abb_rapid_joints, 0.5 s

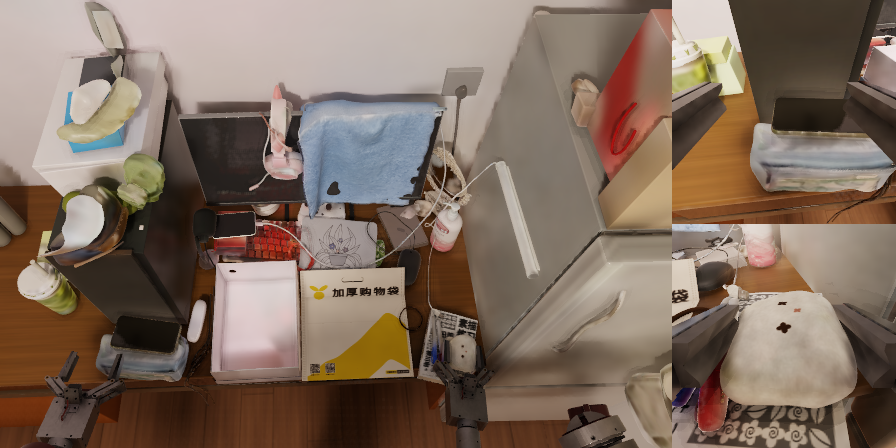R joints -92 68 15 -110 -68 99 104, 347 -355 48, 94 -16 -31, -19 -98 -8, 66. L joints 143 106 -89 -124 73 2 -65, 321 459 185, 93 -6 -35, -8 -100 -5, 83. Camera -24 -15 1322, 49 -3 -87, -4 -100 1
T_ROB_R: MoveAbsJ [-92.2,68.1,14.8,-110.2,-67.6,99.2,104.1], vmax, fine, tool0;
T_ROB_R: g_MoveTo 66.1;
T_ROB_L: MoveAbsJ [143.3,106.2,-89.4,-124.5,72.9,1.9,-64.5], vmax, fine, tool0;
T_ROB_L: g_MoveTo 82.6;

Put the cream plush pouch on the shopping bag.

T_ROB_R: g_MoveTo 55.9;
